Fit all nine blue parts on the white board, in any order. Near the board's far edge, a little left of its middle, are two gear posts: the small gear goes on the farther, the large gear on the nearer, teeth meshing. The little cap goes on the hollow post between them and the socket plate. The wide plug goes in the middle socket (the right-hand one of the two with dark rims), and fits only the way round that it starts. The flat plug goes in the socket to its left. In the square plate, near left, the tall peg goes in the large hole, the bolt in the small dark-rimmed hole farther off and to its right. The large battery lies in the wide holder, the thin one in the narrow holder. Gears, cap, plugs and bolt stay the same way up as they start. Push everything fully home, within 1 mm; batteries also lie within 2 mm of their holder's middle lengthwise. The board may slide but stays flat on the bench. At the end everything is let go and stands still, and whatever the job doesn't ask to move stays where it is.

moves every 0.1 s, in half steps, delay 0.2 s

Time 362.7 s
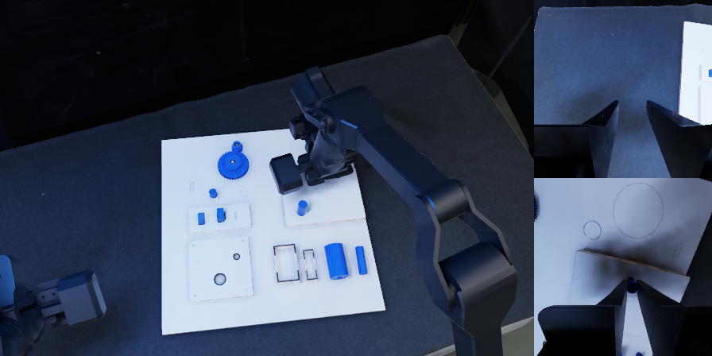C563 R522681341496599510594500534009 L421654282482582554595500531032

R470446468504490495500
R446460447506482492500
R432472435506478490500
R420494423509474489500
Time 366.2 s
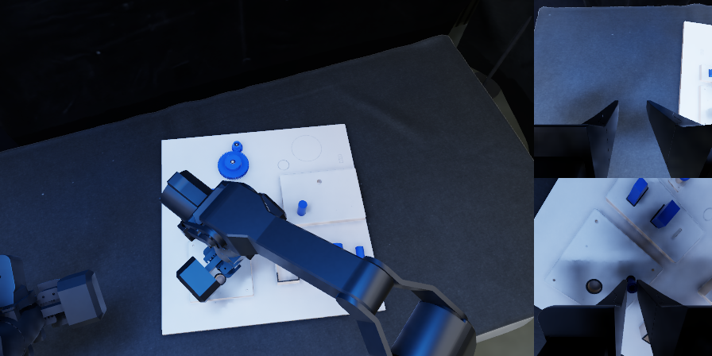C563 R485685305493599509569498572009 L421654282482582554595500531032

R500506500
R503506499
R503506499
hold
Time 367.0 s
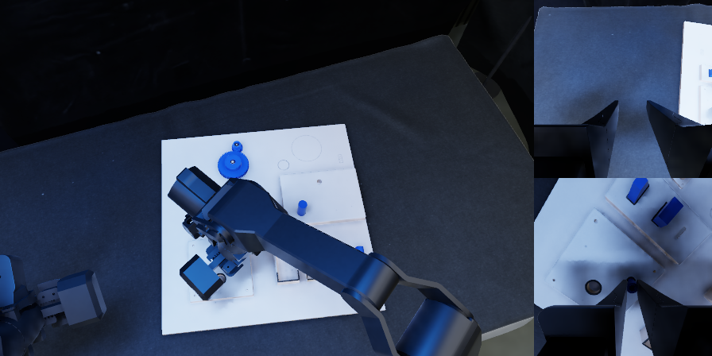C563 R485686305491599508569500572009 L421654282482582554595500531032

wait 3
R500500500500500500524
R500500500500500500524
R500498500500500500515
R497494501
R497486501
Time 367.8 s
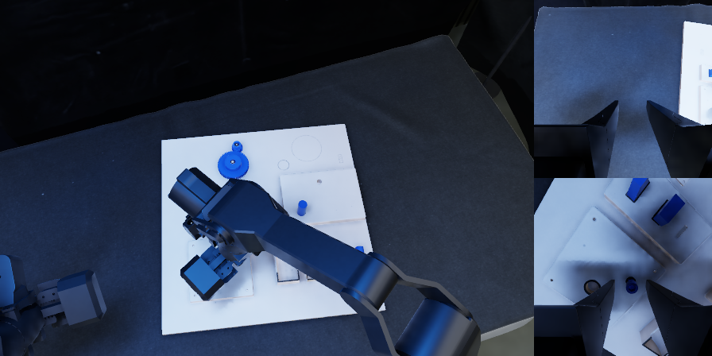C563 R485687305492599508569500572033 L421654282482582554595500531032

R498476499
R506462502
R508450506501502503500
R531448524503510503500
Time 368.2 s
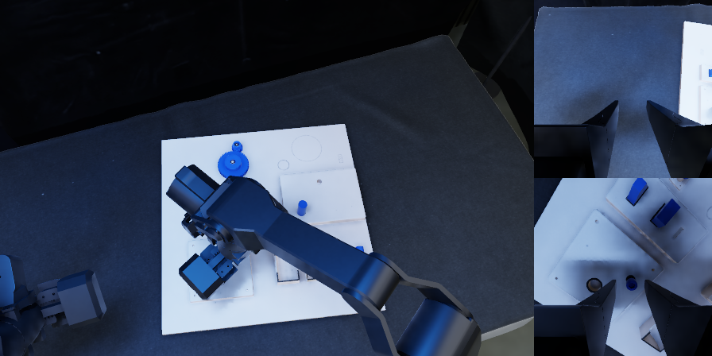C563 R485682305492599508569500572033 L421654282482582554595500531032

R555456540503518503500
R577474559505524504500
R589488568505528504500
R591500568507528505500
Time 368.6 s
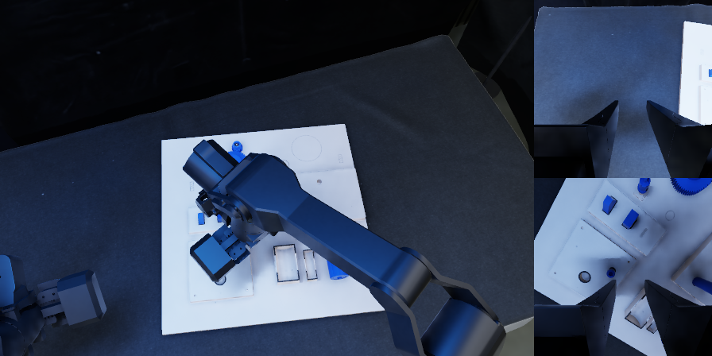C563 R494675312491599511576500565033 L421654282482582554595500531032

R585504566507528505500
R564504549505520504500
R544502534504514502500
R522498516502506501500
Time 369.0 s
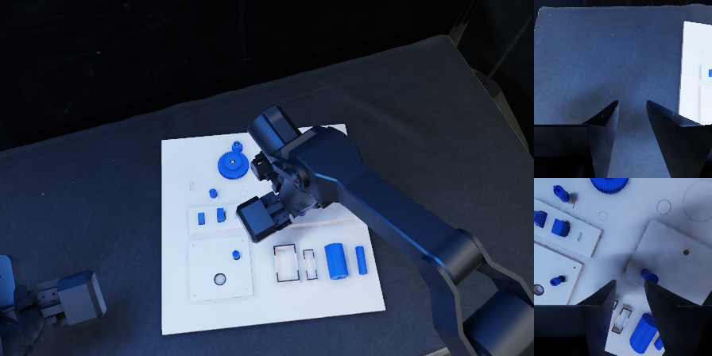C563 R511676324491598516587500549033 L421654282482582554595500531032

R508498508
hold
hold
hold
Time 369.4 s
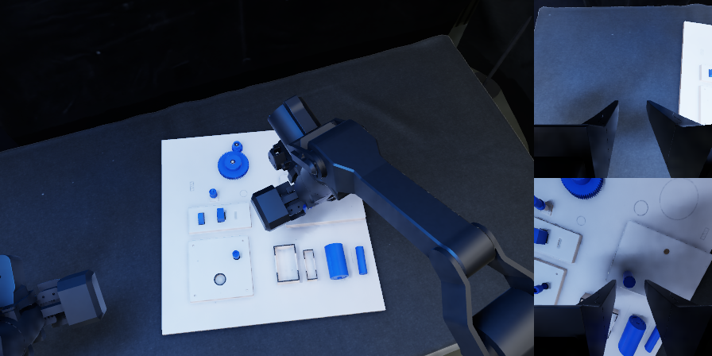C563 R514676326491598517589500546033 L421654282482582554595500531032

hold
R500504500
R498510499
R497522501
R497528501
R500534500
R500534500
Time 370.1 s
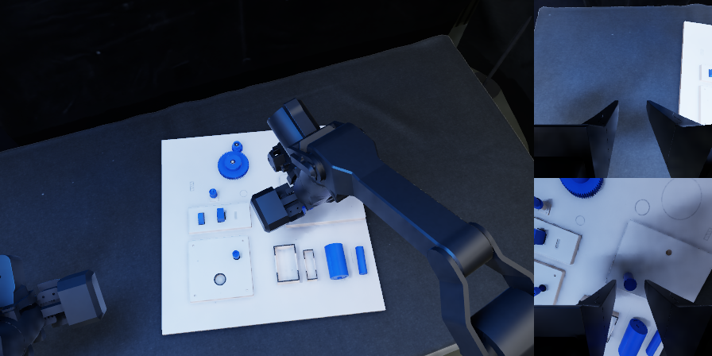C563 R513679326491598517588500547033 L421654282482582554595500531032

R500526500
R500516500
R500508500
hold
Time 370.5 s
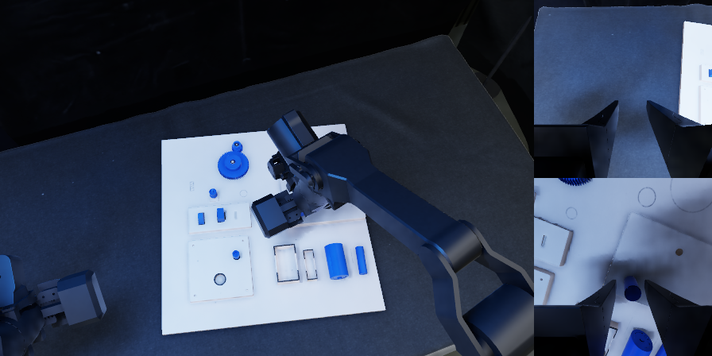C563 R513684326491598517588500547033 L421654282482582554595500531032

hold
hold
R500502500500500500475
R500502500500500500475
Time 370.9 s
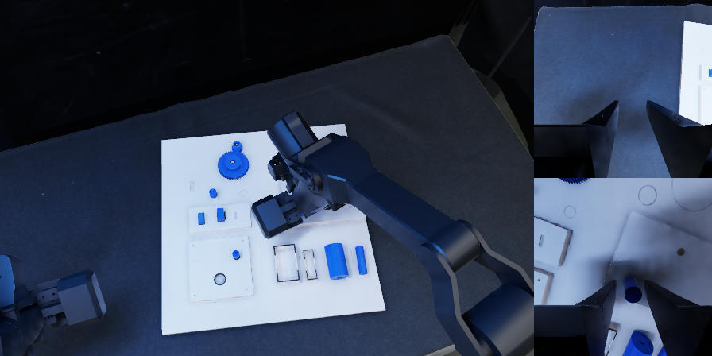C563 R513685326491598517588500547033 L421654282482582554595500531032

R500502500500500500489
hold
hold
hold
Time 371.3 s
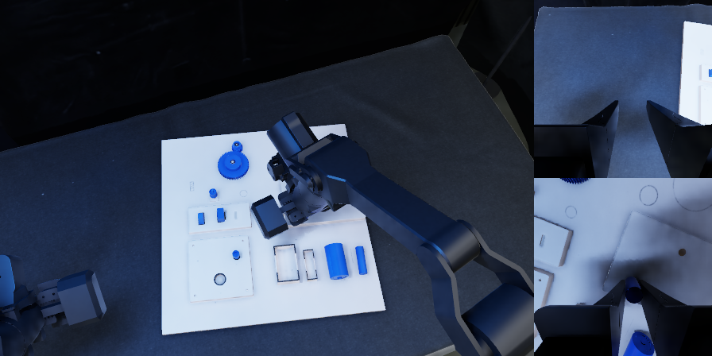C563 R513685326491598517588500547012 L421654282482582554595500531032

R502488501500500500504
R501478498
R500460500
R501450498
R485454485498496499500
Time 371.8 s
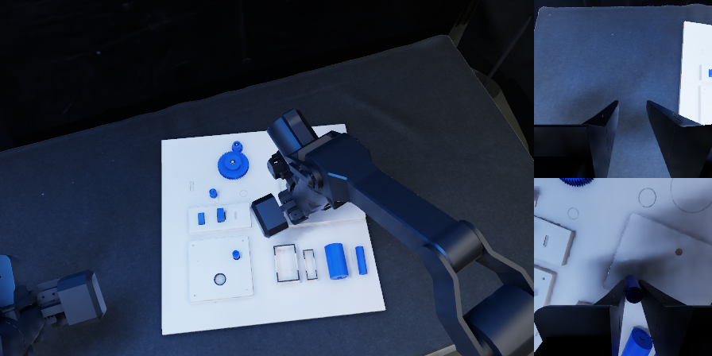C563 R513681326491598517588500547012 L421654282482582554595500531032

R467462471497490497500
R439478448495480496500
R424492433492474494500
R408500420490468492500
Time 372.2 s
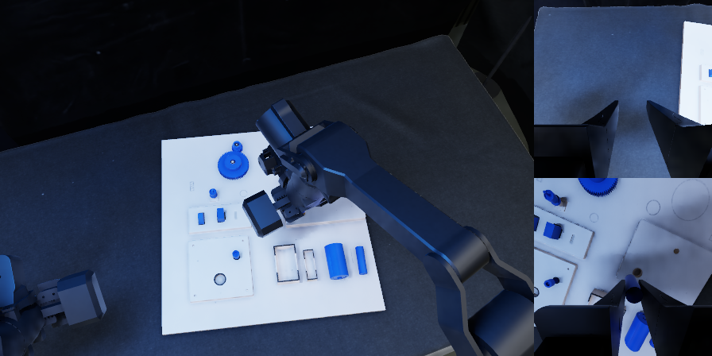C563 R507673321492599515585499553012 L421654282482582554595500531032

R404498414489466491500
R406506415489468491500
R411514423490470492500
R428522439493476495500
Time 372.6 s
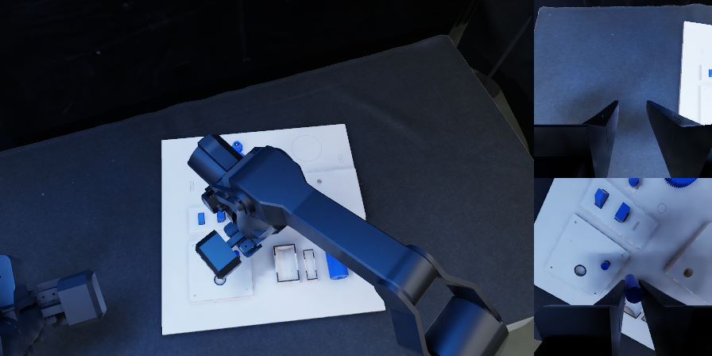C563 R489674305496600506571499571012 L421654282482582554595500531032

R444528453495482496500
R471524477497492497500
R489518491
R498512499
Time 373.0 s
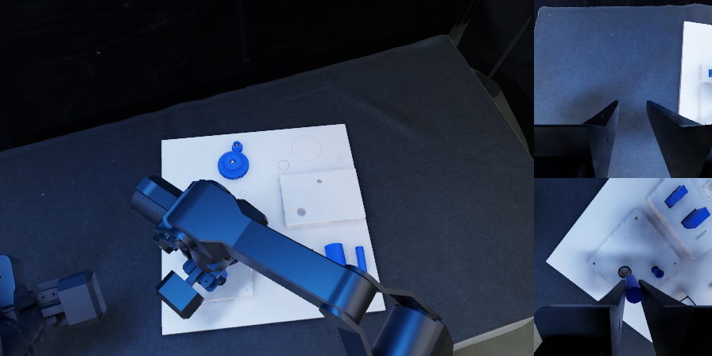C563 R477680295499600501561500579012 L421654282482582554595500531032

R499510502
R500506500
R500504500
hold
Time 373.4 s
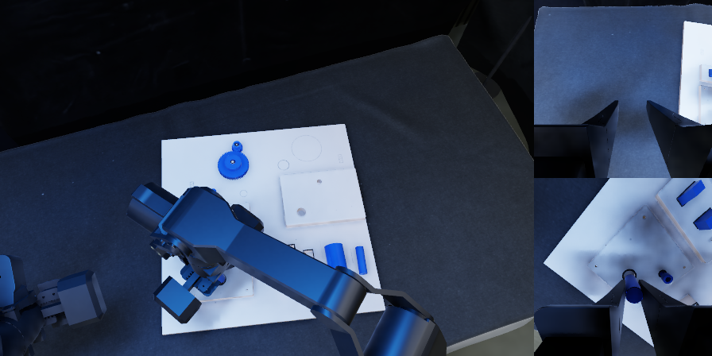C563 R478681295499600501561500579012 L421654282482582554595500531032

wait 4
R498502499
R496506498
R497508501
R497506503
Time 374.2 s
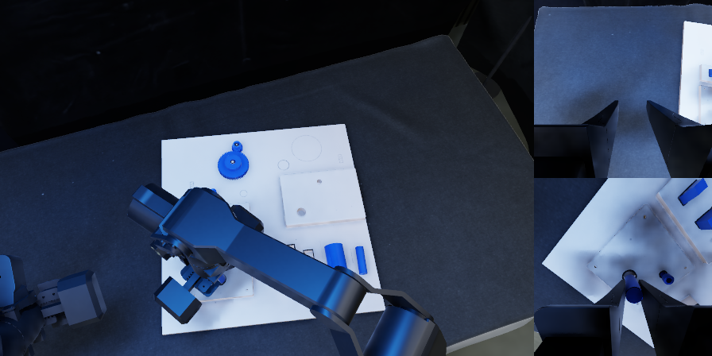C563 R477682295499600501561500579012 L421654282482582554595500531032

R497504503
R497502503
R499502502506498507500
R500502500509498515500
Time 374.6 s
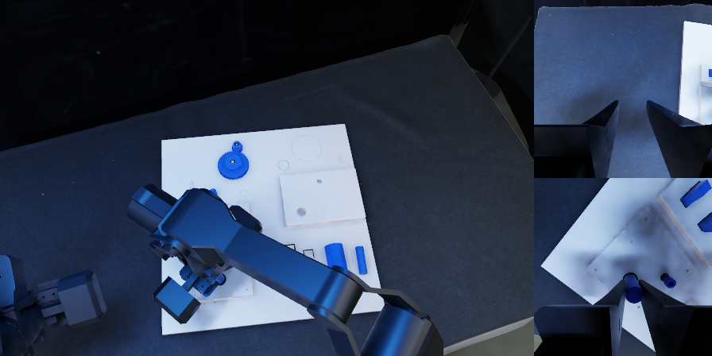C563 R477683295499600501561499579012 L421654282482582554595500531032

R503506499512500518500
R503506497513500516500
R503504497510500513500
R503504499506500507500
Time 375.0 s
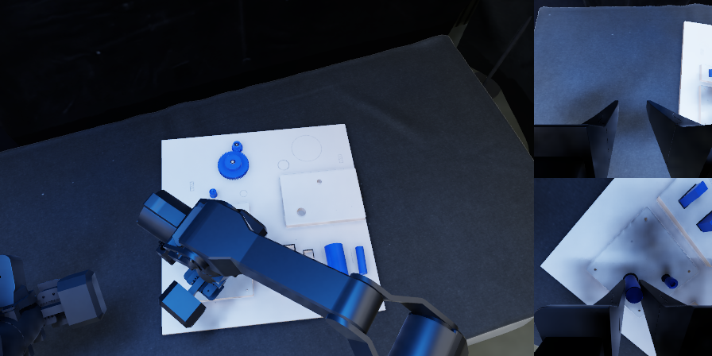C563 R478684295488599509561500579012 L421654282482582554595500531032

R503506499505500504500
R501506498
R501504498
R503506499
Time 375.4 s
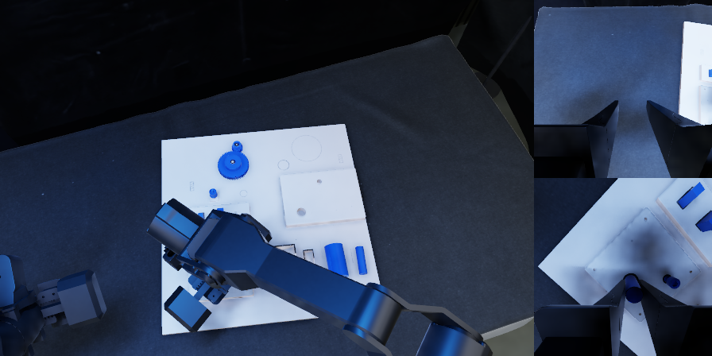C563 R478685295485598512560500580012 L421654282482582554595500531032

R502504501
R502504501
hold
R501504498
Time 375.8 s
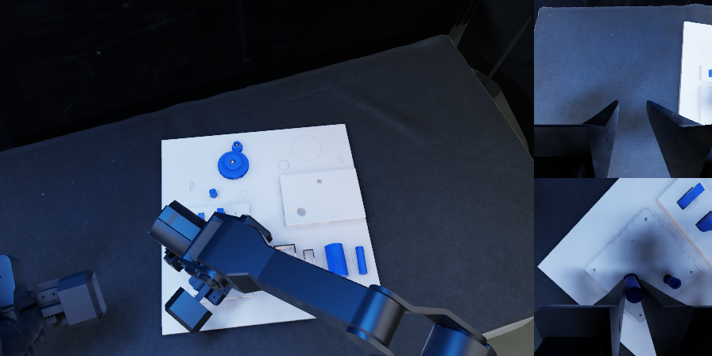C563 R478685295484598513560500580012 L421654282482582554595500531032

R503504499
R503504499
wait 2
R500502500500500500514
R500500500500500500514
R497498501500500500509
R497494503
R497484501
R500474500
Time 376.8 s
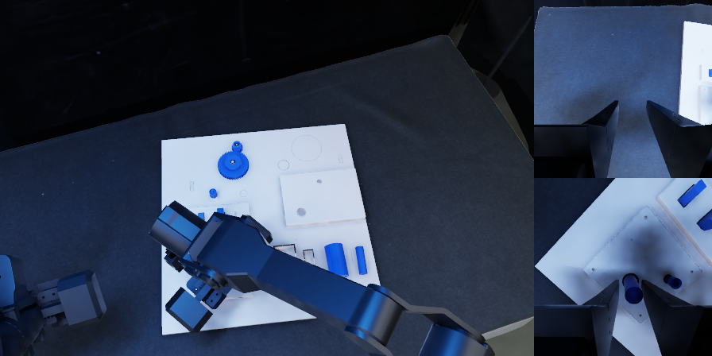C563 R478685295485598512561499580026 L421654282482582554595500531032

R500460500
R500448500
R504452502
R506458500501502503500
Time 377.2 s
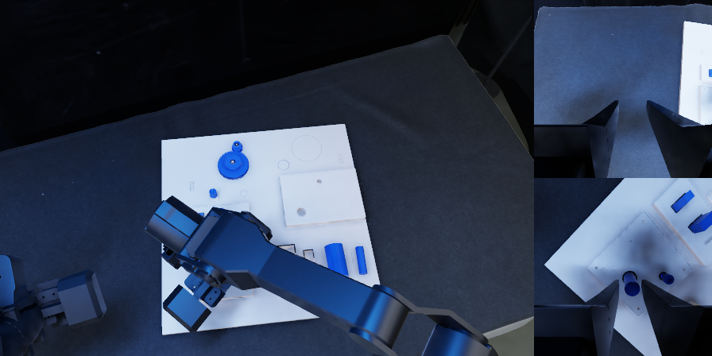C563 R478679295485598512561499580026 L421654282482582554595500531032

R533478505497514501500
R558492511494522498500
R588500518491536496500
R607502519491542496500
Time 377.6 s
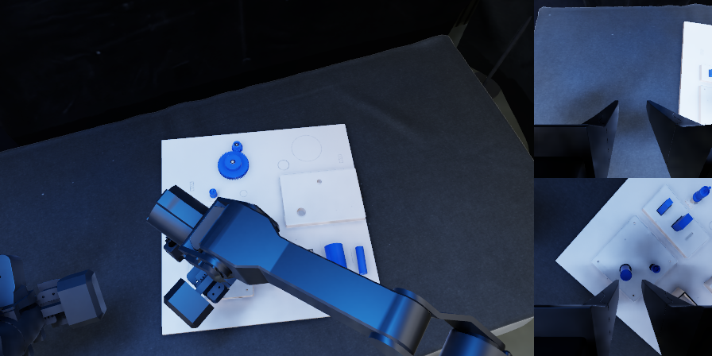C563 R484674296487598512567500574026 L421654282482582554595500531032

R626502520489550495500
R636502522487552495500
R636504522487554495500
R633506523489554495500
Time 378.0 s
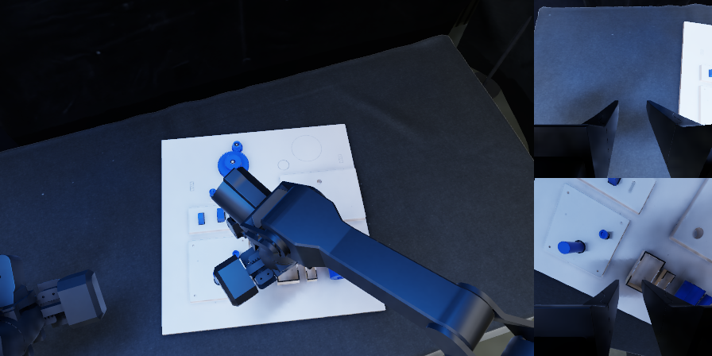C563 R508674299494600508587502549026 L421654282482582554595500531032

R620518520489548495500
R607530519491542496500
R577538513494530498500
R556540511496522498500
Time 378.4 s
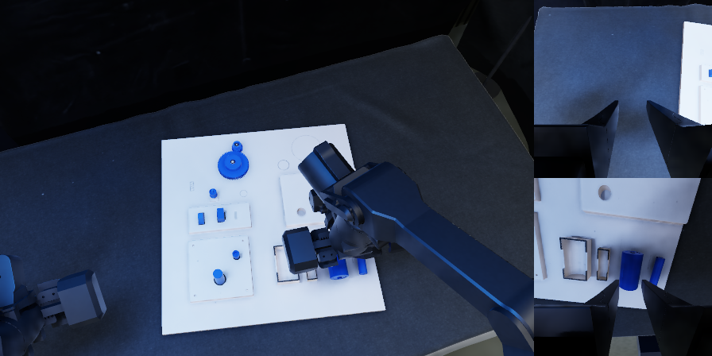C563 R534678303500600500599500514026 L421654282482582554595500531032

R526532505498510499500
R507522503
R497510501
hold
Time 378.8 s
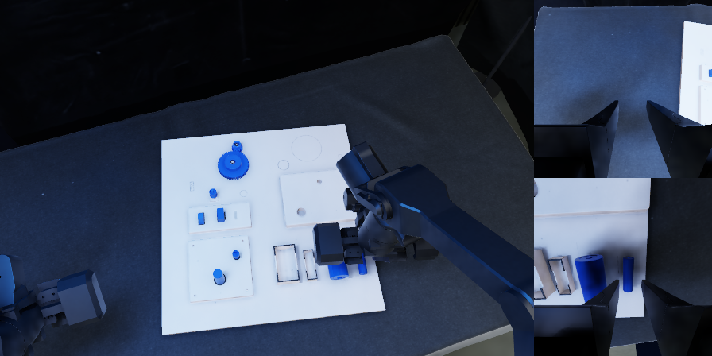C563 R539684304500600499600500507026 L421654282482582554595500531032

hold
hold
R499504502
R500508504
R501514503
